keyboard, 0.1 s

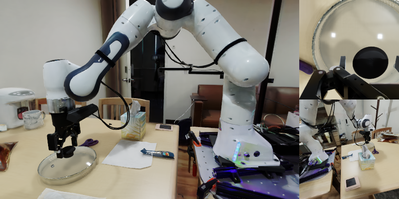R -319 335 533, 0 100 0, -16 0 -99, 80. Camera 408, 0 23 97, 100 -1 0

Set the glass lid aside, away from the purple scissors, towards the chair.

> x41
